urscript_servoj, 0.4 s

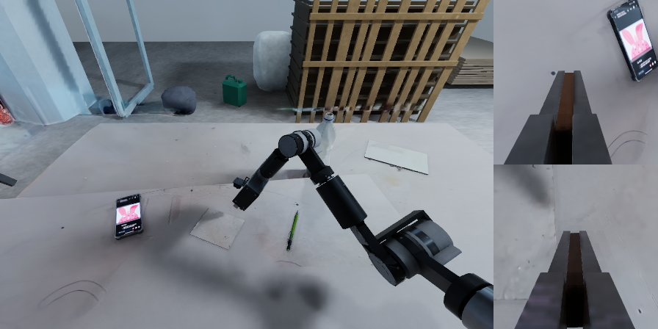R joints 157 -103 -119 -57 41 96 -21, 632 27 46, 15 45 -88, 89 -45 -8, 0. L joints -71 17 72 -104 -125 61 -11, 576 619 199, 27 -40 -88, -9 -92 39, 0. Torso joints 495. Base. Head 0 39. Camera 128 0 621, 77 0 -63, 0 -100 0
servoj([2.7317, -1.7956, -2.0696, -0.9865, 0.7088, 1.6712, -0.3715]) # right
rq_move(255) # right
servoj([-1.2313, 0.3041, 1.2645, -1.8178, -2.1746, 1.0674, -0.1860]) # left
rq_move(255) # left
set_torso([0.495])
set_base([0.000, 0.000, 0.0000])
set_head([-0.0012, 0.6800])

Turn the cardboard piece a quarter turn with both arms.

servoj([2.7493, -1.8771, -2.1265, -0.8962, 0.6797, 1.5853, -0.3779]) # right
set_base([0.000, 0.000, 0.0028])
set_head([-0.0001, 0.6785])
